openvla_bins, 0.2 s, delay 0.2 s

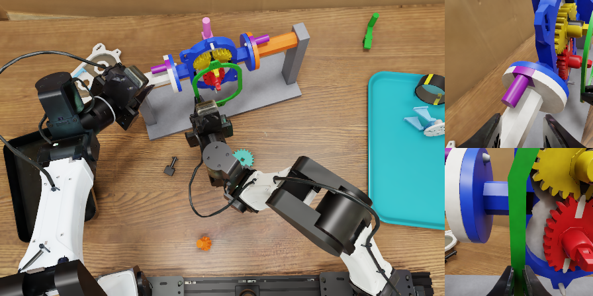R -53 -106 842, -29 -90 33, 96 -29 4, 9. L -161 -132 752, 55 -58 59, 70 71 4, 31. Camera 908, -2 -33 -94

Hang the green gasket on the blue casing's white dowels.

128 128 128 129 128 128 0 128 128 128 128 128 128 87
